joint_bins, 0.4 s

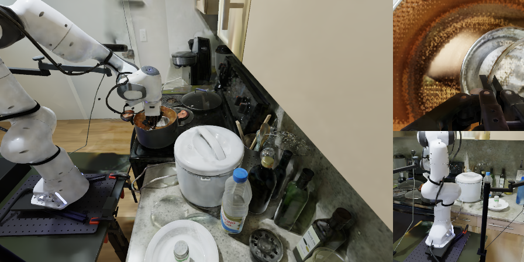R joints 19 -6 15 -147 25 139 50, 346 283 74, -13 23 -96, 60 79 11, 4. Camera 556 -519 639, 2 80 -59, 100 -2 0

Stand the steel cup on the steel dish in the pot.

127 125 128 128 127 124 128 71
